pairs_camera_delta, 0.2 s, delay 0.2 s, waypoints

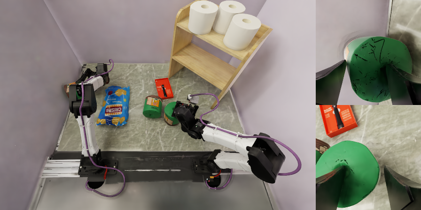R 139 29 852, 6 -54 84, 97 23 8, 66. L -502 -135 969, -91 -4 42, 35 48 80, 70. Camera 857, 2 -52 -86

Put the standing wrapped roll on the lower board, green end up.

R: position x=-3 y=+2 z=+18 rotation rx=+0.7 ry=+0.0 rz=-0.1 grip=-41 | L: position x=-6 y=-1 z=-11 rotation rx=-0.6 ry=+0.5 rz=+0.7 grip=-42
